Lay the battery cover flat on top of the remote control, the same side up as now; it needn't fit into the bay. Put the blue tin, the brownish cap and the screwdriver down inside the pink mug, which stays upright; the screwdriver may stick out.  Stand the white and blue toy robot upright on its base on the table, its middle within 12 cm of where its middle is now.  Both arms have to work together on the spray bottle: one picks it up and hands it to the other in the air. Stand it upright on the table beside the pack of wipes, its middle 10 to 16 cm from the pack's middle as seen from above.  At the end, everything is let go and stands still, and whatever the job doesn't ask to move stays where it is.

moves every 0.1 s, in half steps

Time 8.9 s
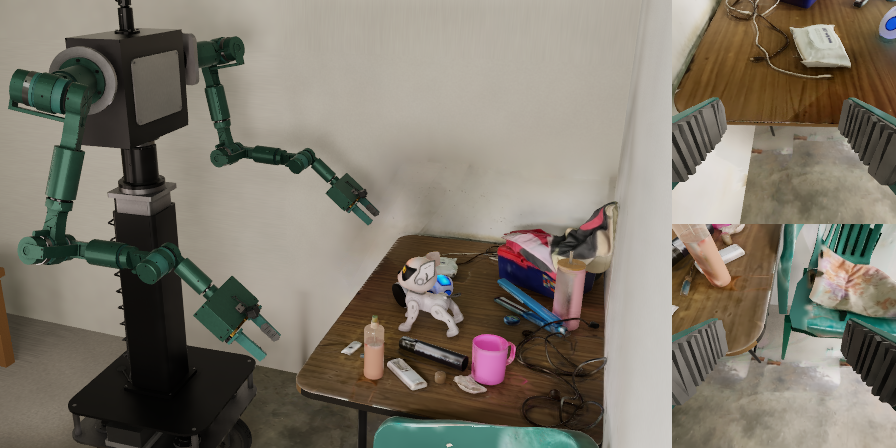C520 R464700602573566479472501404080e341652635 L535699816572565476468500405081e414652858 E500548

R491500505 L491500505 B505499502
R478504511 L482502508 B510498501
R475506512 L478502509 B515498500
R475506514 L480502509 B518497500
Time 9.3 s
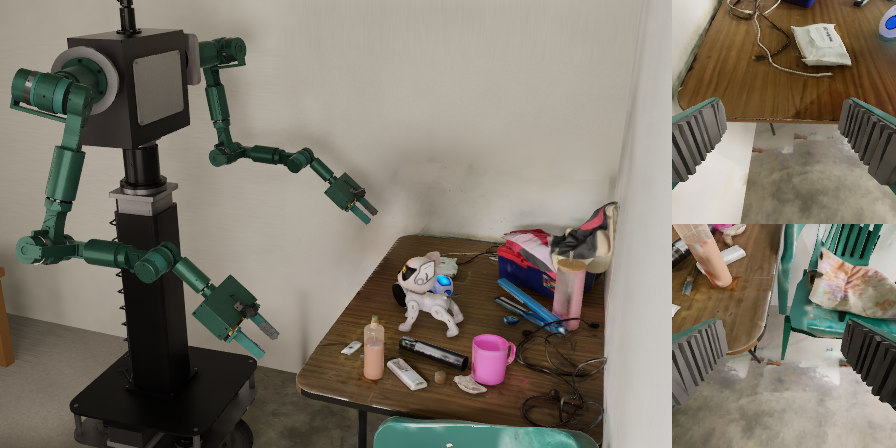C520 R463699602573565479472501404080e340652635 L534699817572565476468500405081e413652859 E500548

R475504514 L480502509 B519496500
R475504512 L478502509 B519496500
R473506513 L478502509 B519496500
R473506515 L478502511 B519496500
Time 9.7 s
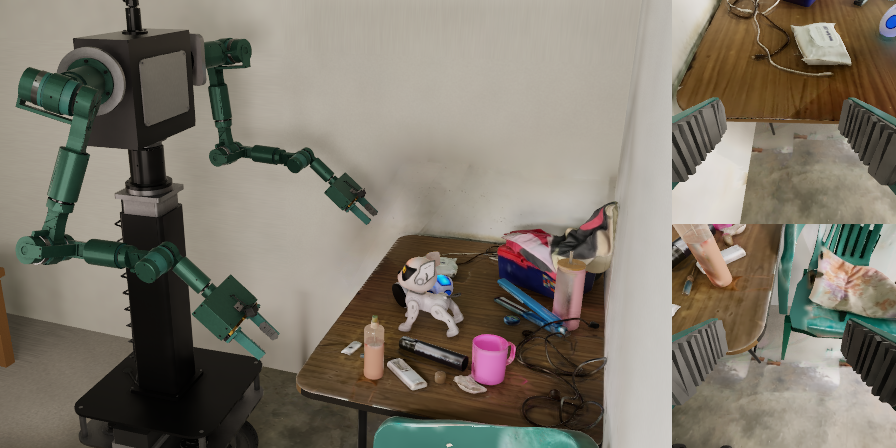C520 R463699603573565479472501404080e340652635 L534699817572565476468500405081e413652859 E500548

R475506514 L480502511 B519496500
R475504512 L480502511 B519496500
R475504512 L478502509 B519496500
R475506514 L478502509 B519496500
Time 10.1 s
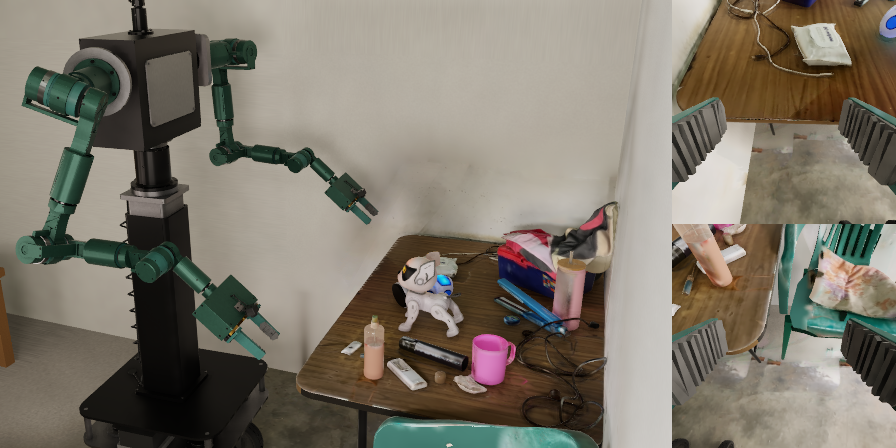C520 R463699603573565479472501404080e340651634 L534699817572565476468500405081e413651859 E500548

R475506514 L478502509 B519496500
R475504512 L478502511 B519496500
R475504512 L478502511 B519496500
R473504515 L478502509 B518496500
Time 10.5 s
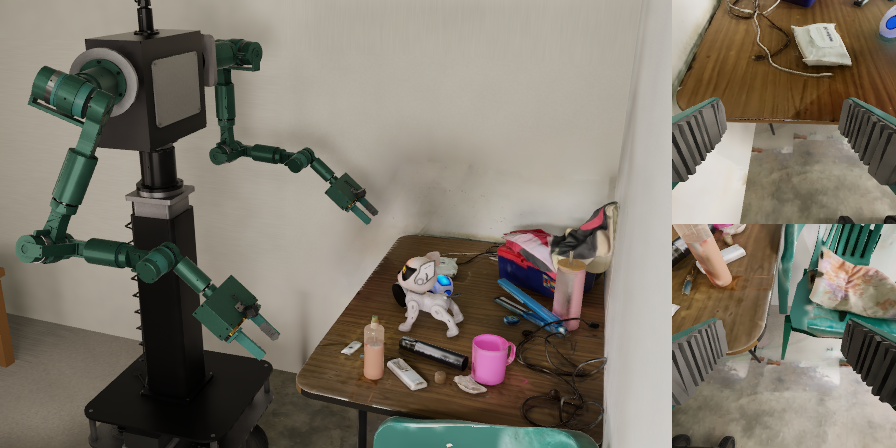C520 R464699602573565479472501404080e340651634 L534699817572565476468500405081e413650859 E500548

R473504515 L478502509 B518496500
R475506512 L478502511 B518496500
R475506512 L480502511 B519496500
R475504512 L480502509 B519496500
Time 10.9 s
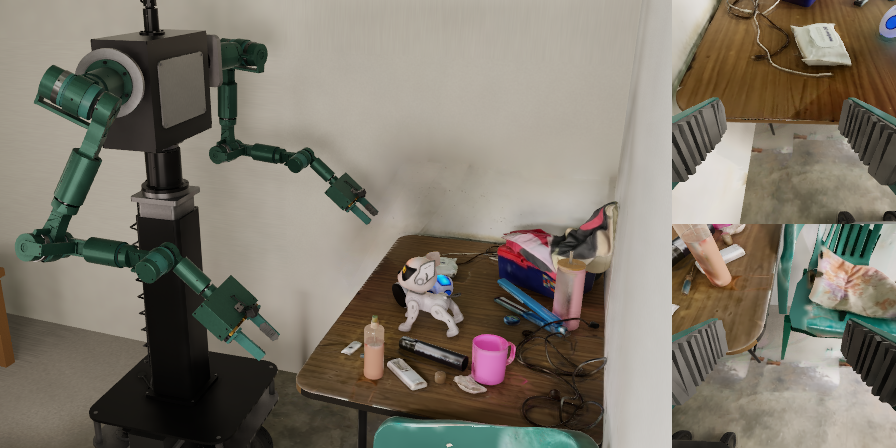C520 R463700602573565479472501404080e340650634 L534699817572565476468500405081e413649858 E500548

R475504514 L478502509 B519496500
R475504514 L478502511 B519496500
R473504515 L478502511 B519496500
R475504512 L478502511 B519496500
